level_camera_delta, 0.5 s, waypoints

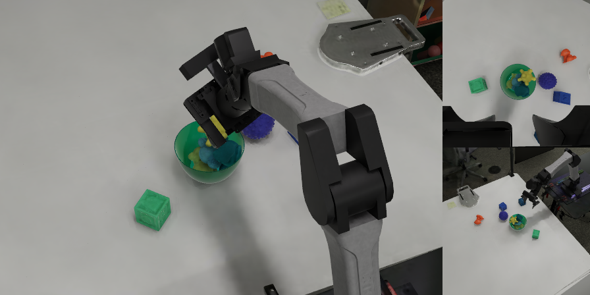R 19 874 765, -31 83 46, 73 -10 67, 73. Camera 1105, 0 77 64, 100 0 0

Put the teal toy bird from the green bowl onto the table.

R496561519484484490500
